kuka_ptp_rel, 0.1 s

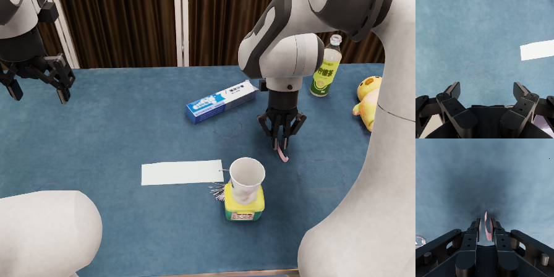R joints 10 25 -5 -125 2 125 -48, 439 -211 28, -42 -5 -91, 11 -99 0, 17. L joints 15 -40 -4 -156 -3 115 -28, 321 312 283, -1 0 -100, -7 -100 0, 85. Camera -171 -2 747, 65 -1 -76, 1 -100 3

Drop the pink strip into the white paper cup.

R: PTP_REL {A1 -0.17, A2 -0.07, A3 0.09, A4 -0.04, A5 0.11, A6 -0.01, A7 -0.31}
R: GRIP(0.2)
